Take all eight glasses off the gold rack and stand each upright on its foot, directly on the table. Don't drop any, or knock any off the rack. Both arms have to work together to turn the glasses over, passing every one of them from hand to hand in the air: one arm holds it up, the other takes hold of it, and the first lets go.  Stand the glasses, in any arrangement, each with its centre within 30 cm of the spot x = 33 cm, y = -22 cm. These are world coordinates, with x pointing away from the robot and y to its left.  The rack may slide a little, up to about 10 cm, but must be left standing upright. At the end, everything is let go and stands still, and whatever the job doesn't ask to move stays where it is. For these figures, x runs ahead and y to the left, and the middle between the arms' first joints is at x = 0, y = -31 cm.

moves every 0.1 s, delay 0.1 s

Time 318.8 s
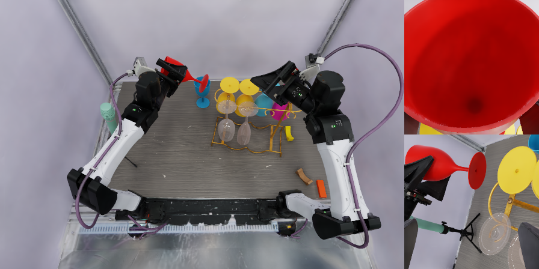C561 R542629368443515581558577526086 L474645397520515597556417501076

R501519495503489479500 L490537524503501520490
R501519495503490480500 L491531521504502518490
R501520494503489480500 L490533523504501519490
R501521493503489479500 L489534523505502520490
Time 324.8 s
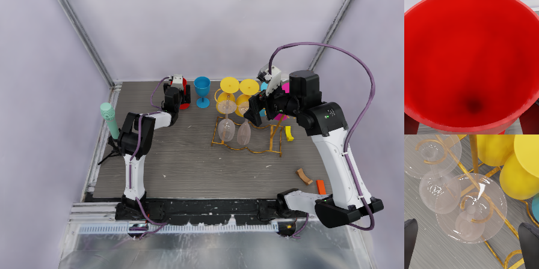C561 R539650361440552561572501569086 L465716438508525597600502491076

R493506513504501501500 L500505499
R493506513503501501500 L500506499
R496503512503502501500 L500506499
R497501511503503501500 L500505499
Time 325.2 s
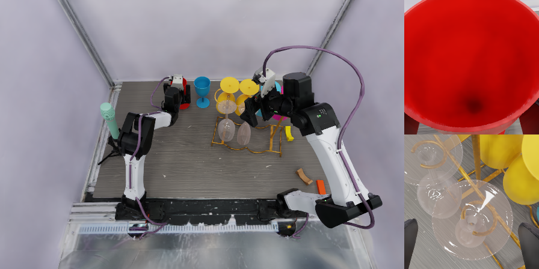C561 R537653362439551561571501570086 L465716438508525597600502491076

R497504510502503501500 L500506499
R497506509 L500505499
R498505508501502500500 L500505499500500501514
R499505507 L500505499499500501512
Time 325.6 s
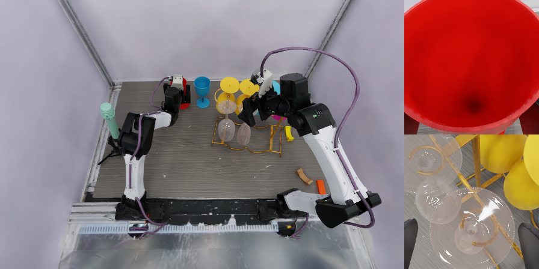C561 R535656364439551560571501571086 L465716438508524597600502491076

R500503506 L501505498499500501510
R500502506
R501499505 L501492500
R501497505 L502490500
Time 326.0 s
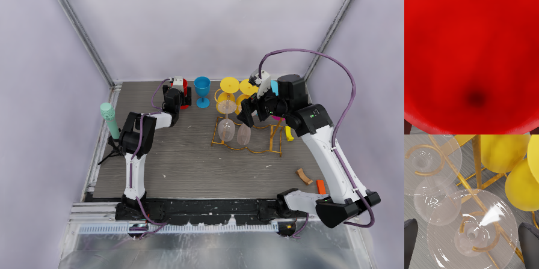C561 R535657364439552560571501571086 L464720437507527596600503492086

R502498504 L502490500503501499500
R502498504 L502490501
R502498503 L502490501503501499500
R501499502 L503488502503501499500
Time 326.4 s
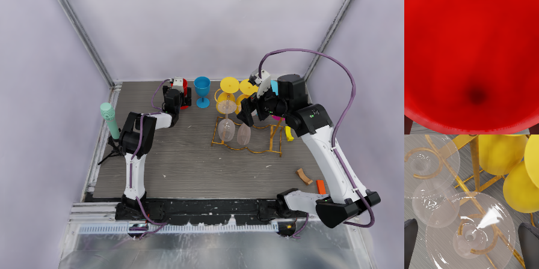C561 R535657365439551561571501570086 L464721437507528596600503492086

L503488502503501499500
L502489502
L501489502
L501490501
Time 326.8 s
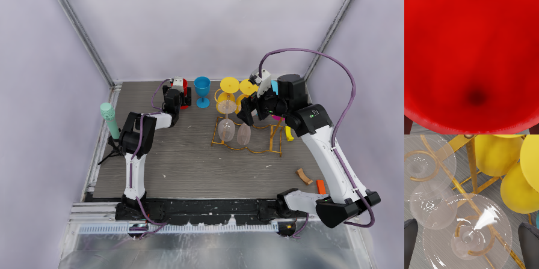C561 R535657365440550562572500569086 L464720437507527596600503492086

L501491501
L501492501
L500494501
L500497501
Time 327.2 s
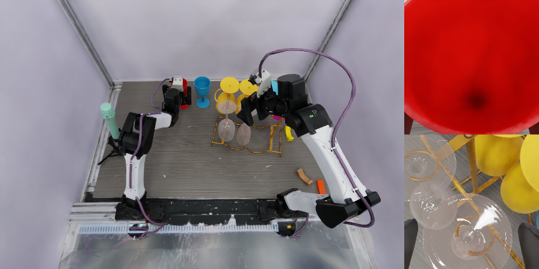C561 R535657365440551562572500569086 L464718437507525596600502492086

hold
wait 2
R501499500499500500495
R501500500499500500495
hold
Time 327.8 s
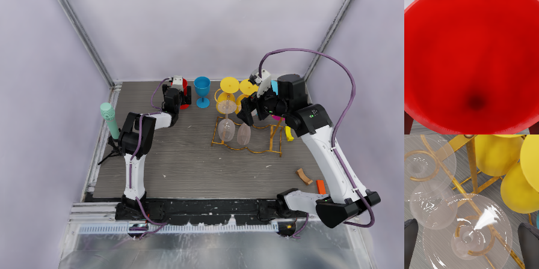C561 R535657365440551562572500569083 L465718437507525596600502492086

hold
hold
hold
R500499499499500500475
R499499499499500500475
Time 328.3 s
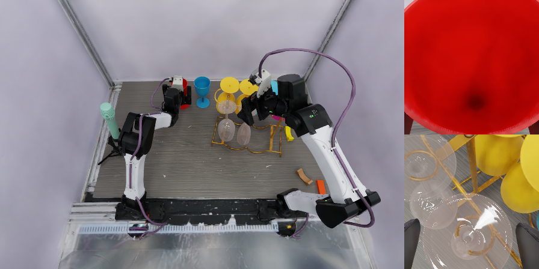C561 R535657365440551562572500569079 L465718437508525596600502491086

R499499500500500500482
R500498500500500500488
R500498501500500500488
R500498500500500500488
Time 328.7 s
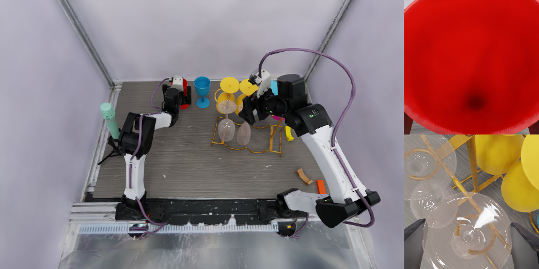C561 R535657365440551562572501569070 L465718437508525596600502491086

R500497499 L500502497
R500496498500500500490 L500504493
R501492497 L500505483
R501488497 L498507473
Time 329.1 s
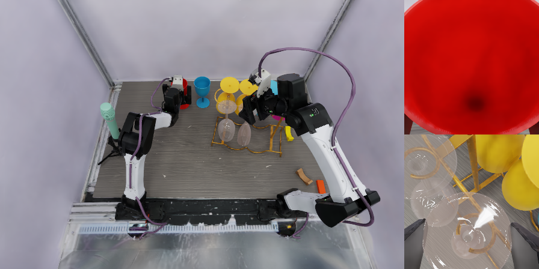C561 R535657365441552561572501569070 L465717437508525597600502491086

R501487491500501500490 L496498464
R500489485 L497487462
R500491476499502502490 L499470468
R501489469498502504490 L498460474502498498500
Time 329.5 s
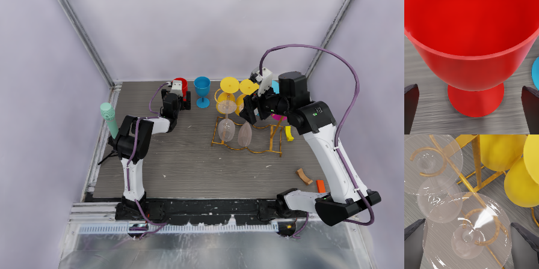C561 R535655363441553560572502569070 L464716428509527596599502490086

R503486469499503505490 L496467480500497498500
R511479469498505510490 L496473476496497494500
R516473471496508514490 L498480472493497490500
R521467476494510518490 L503482466490498484500
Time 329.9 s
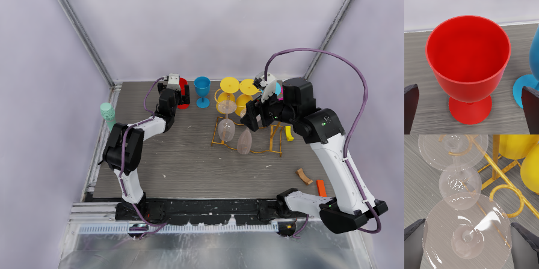C561 R536651354439552560573508568070 L465697424510518598599499490086

R522462480494512521490 L506480462490499478500
R517462483493511524490 L508482460489499474500
R512465484492509525490 L510486460488499472500
R508467487491508526490 L512490461487500472500
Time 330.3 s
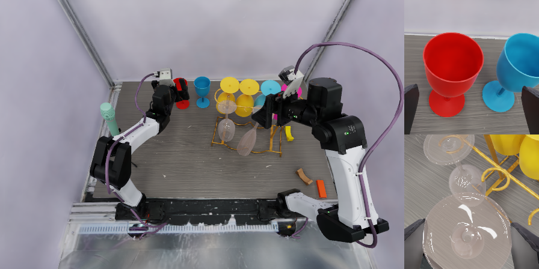C561 R544641350440544566579526555070 L466680415513515598597479490086

R506466489491507527490 L514493462487501471500
R503465492491507528490 L514493463487501471500
R502465495492507528490 L514492464487501471500
R501468500492506527490 L514492466487501472500
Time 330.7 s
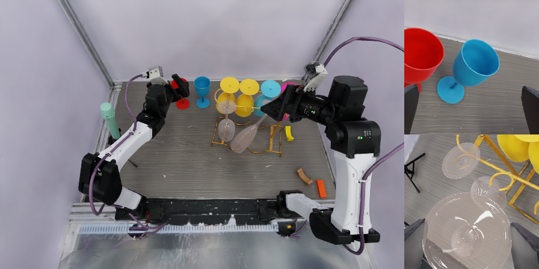C561 R549631348439535571577549542070 L470667404518513597587452490086

R501470505493506526490 L514493468488501473500
R500475507495504521490 L511500477489500479500
R501476510497505520490 L510497478490500479500
R503475513498506520490 L510493478490500478500
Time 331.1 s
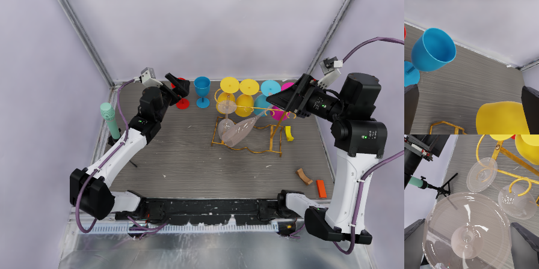C561 R550625350438528574567569529070 L473658395523511597573432490086

R503477512499506517490 L508495481491499481500
R504481517499507518490 L508487479492499480500
R505486522497508519490 L507482478492498478500
R505490522497508517490 L506487483493498481500
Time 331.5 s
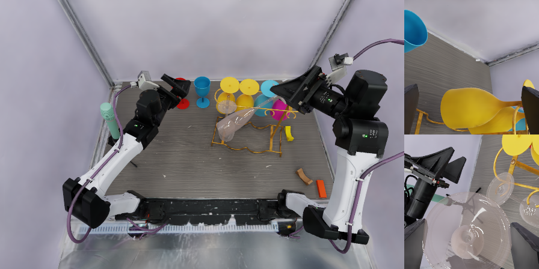C561 R551620353440521577556580522070 L476651387528510596558419492086

R505493525497510518490 L505485481493498480500
R505494528498512519490 L504485480492498478500
R505496525499511515490 L504491485492498482500
R501498527499512517490 L505488482492498480500
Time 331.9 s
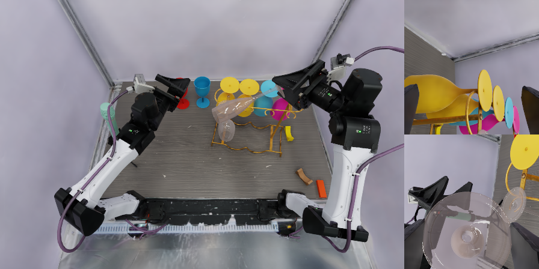C561 R552620359444517581543589512070 L479642379530506595540409493086

R498497527500513518490 L505489482492497479500
R497499523501512515490 L504496487492497483500
R496501522501513515490 L504499489493497483500
R495499520502513513490 L502502492493497484500
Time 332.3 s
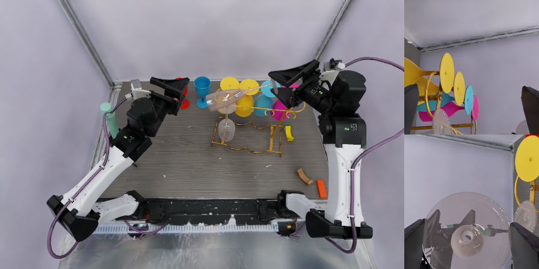C561 R550623366448515584531595503070 L481635371533502594522403494086

R493501518502513513490 L504505493493497485500
R495499516503512511490 L505508495493498488500
R499498514504511510490 L505514497493498489500
R501496511505510508490 L505519500493498491500
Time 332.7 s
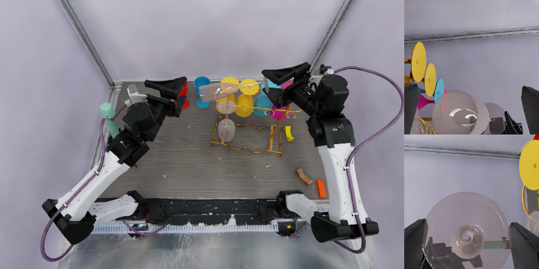C561 R546627370454513588520598496070 L481629366533497594505400495086

R501494508505509507490 L506521500493498491500
R499493506505507506490 L507520501493498492500
R499493504505506505490 L507518502494498492500
R501494503505505504490 L506519502494498492500
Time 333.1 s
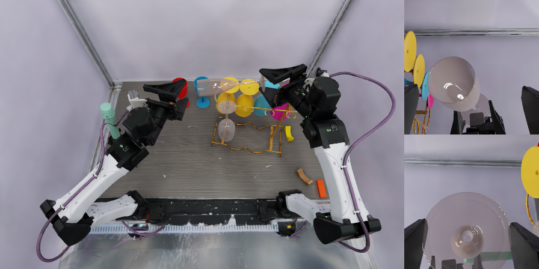C561 R545628372458512590516599494070 L482629363533497594497400498086

R503494502505504503490 L506521502495498493500
R504492501506504502490 L506521504495498495500
R503492500506503502490 L506519507495498497500
R503492500506503502490 L505518509496497499500
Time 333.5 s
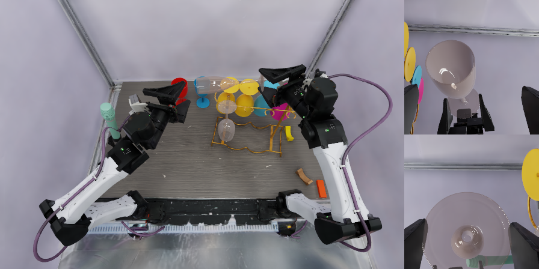C561 R544629373459512591514599493070 L482629361533495594489401499086

R502493499505502501490 L505520509496497501500
R502492499505502501490 L505520509496498501500
R501493500504501501490 L506521509495498502500
R501496500 L506520509496499502500
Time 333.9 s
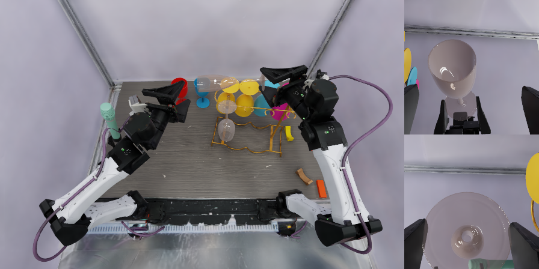C561 R545627373461508592513599497070 L482629362532495595487401499086

R500500501 L505515507497499502500
L503510504
L501503502
R500502501
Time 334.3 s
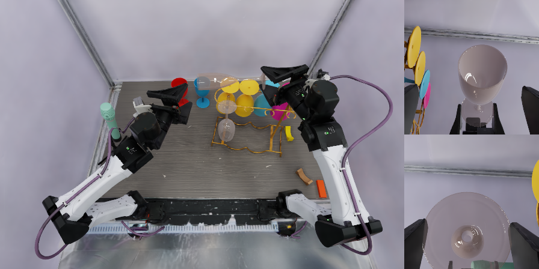C561 R545626373461506592513599499070 L483634364531499595489401502086

R500502501 L499498500
R500502501
hold
R500502501
hold
R500502501
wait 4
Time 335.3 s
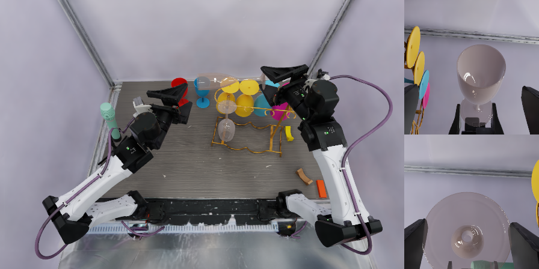C561 R545626373461506592513599499070 L483634364531499595489401502086

hold
hold
hold
hold
hold
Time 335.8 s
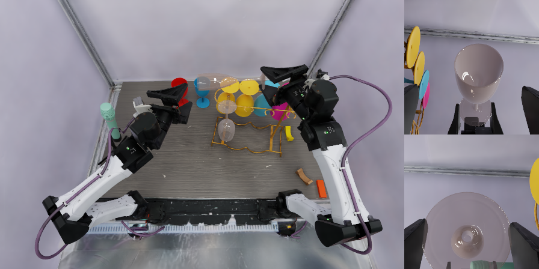C561 R545627373461507592513599498070 L483634364531499595489401502086

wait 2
L504497500500498501500
L507496500500496502500
L520492499500496502500
L533488498501497503500
L526487499501497502500
L525487504501498502500
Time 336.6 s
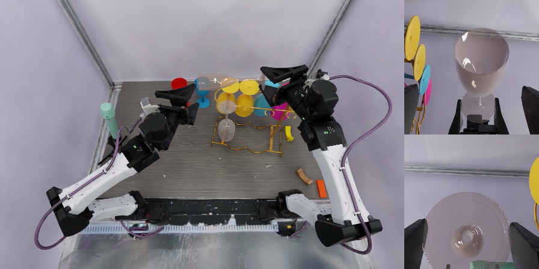C561 R545627373461507592513599498070 L491634362531500595491400503086

L521488508
L518487509502498500500
L517491512501500500500
L514494513
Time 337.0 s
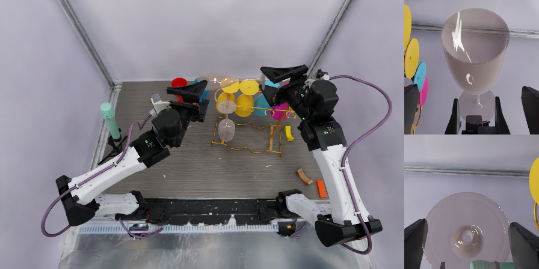C561 R545627373461507592513599498070 L499632364530500595493400502086

L511491515
L508491515
L504493515
L502494513
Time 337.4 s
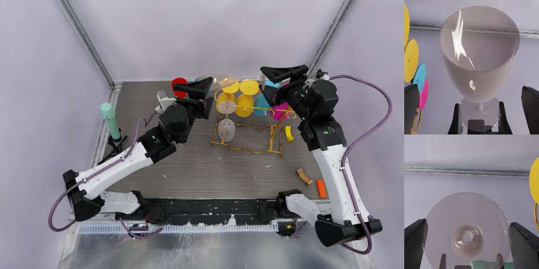C561 R545627373461507592513599498070 L502632368530501595493400503086

L502493511
L503493509
L502493509
L501493510501501500500
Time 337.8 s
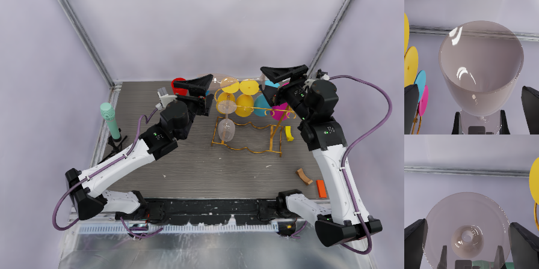C561 R545627373461507592513599498070 L502632371530500595493400503086

L500493509
L500493507
L501494504
L502495503
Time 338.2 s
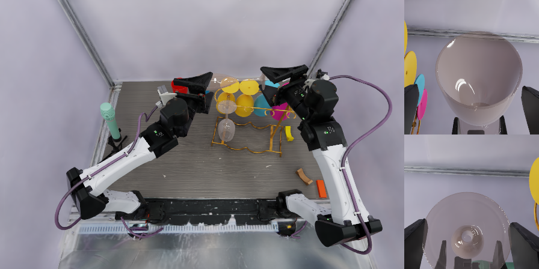C561 R545627373461507592513599498070 L502632372530500595493400503086

L501495503
L501495503
L501495502
L501497501
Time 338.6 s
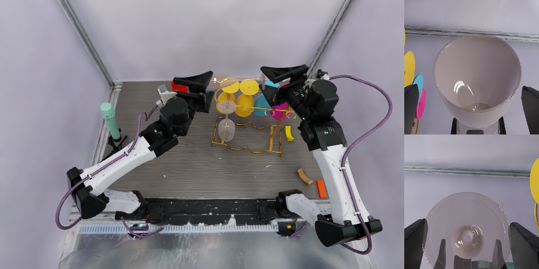C561 R545627373461507592513599498070 L502631373530500595493400502086

hold
hold
hold
hold
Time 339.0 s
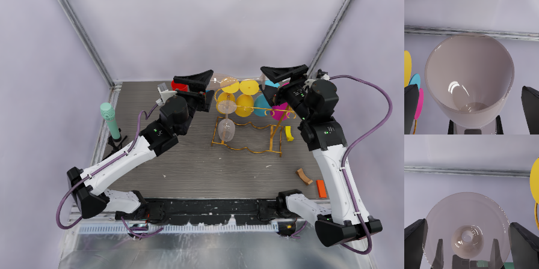C561 R545627373461507592513599498070 L503630373531499595493400502086

hold
L499501500500499500460
L499501500500499500460
L499501500500499500463
L499502500499499500486
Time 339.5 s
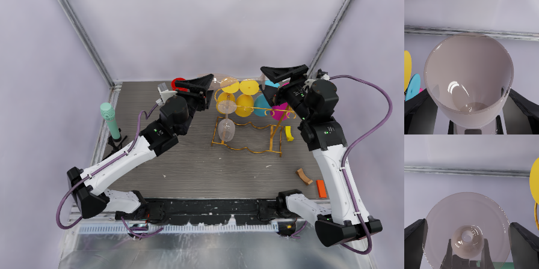C561 R545627373461507592513599498070 L503630373531499595493400502052

L499501500500499500487
L500502500500499500487
L500501500
hold
R500500500500500500519
R500500499500500500519
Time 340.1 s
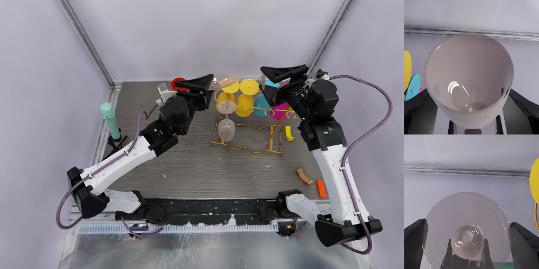C561 R545627373461507592513599498071 L503630373531499595493400502052

R500500500500500500516
hold
hold
hold
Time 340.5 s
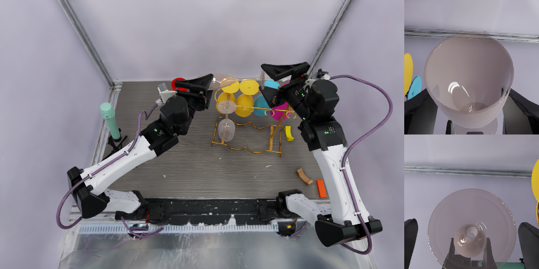C561 R545626373461506592512599498086 L502631373530499595493400501052

hold
R504501499 L497500500499501500490
R508501498 L493500501499501501490
R513500495500499498500 L481499504499500505490
R517500492501498496500 L468495507499499508490
R510502490502495492500 L457490509499497513490
R502504488503492488500 L451484508499498515490
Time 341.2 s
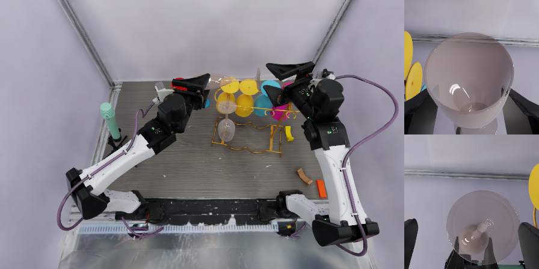C561 R550626373463506593513599499087 L498633376527503596499400504052

R494507489502490486500 L456477504500499515490
R490511491502490483500 L456476503500500516490
R488514493503490481500 L457481504499500518490
R487516496502490481500 L461486503498501518490
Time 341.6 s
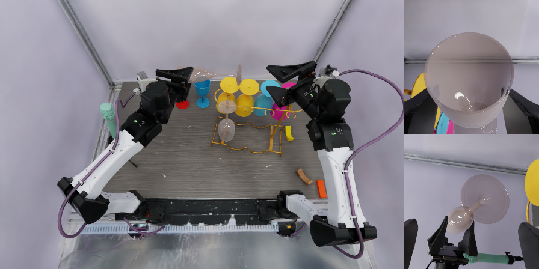C561 R549625370457505590523597505087 L483630382521509597513401506052

R485520497502489479500 L460491505498500520490
R482520497502488477500 L462497507497501522490
R485519496502489480500 L471501506497501518490
R484519495503489478500 L473509509496501520490
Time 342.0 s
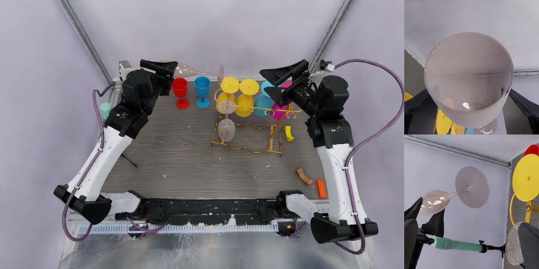C561 R545627370450509586538592512087 L470627385515515598530405510052

R484521495503488476500 L476516511496501522490
R481522495504486473500 L475524514496500526490
R481523495504486472500 L474527516497499527490
R482526495504486471500 L479531515497499527490
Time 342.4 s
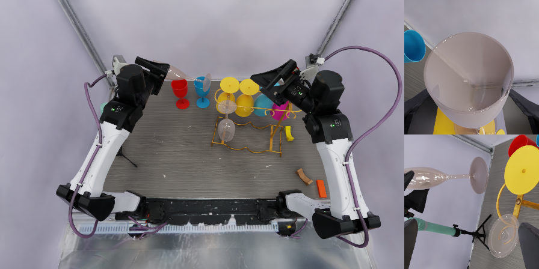C561 R540629369442515580555580524087 L460634390508523597552416516052

R483527494504486471500 L482538515497499528490
R489523495503490477500 L487532513498499521490
R490524496503491477500 L488531515499498521490
R491524496503491477500 L487527516501496521490
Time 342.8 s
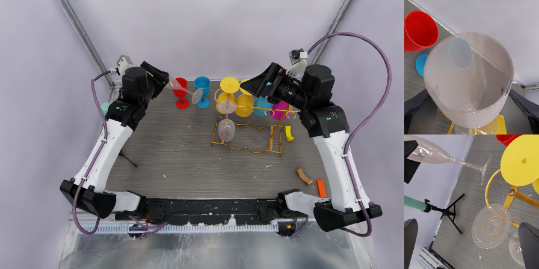C561 R534632367436523574566566537087 L457648393503531595570432520052

R492521497502492480500 L488519515503496517490
R492522498502492479500 L488525516502496519490
R492524498503492477500 L490527517502496520490
R492522497502493479500 L492522516503497517490
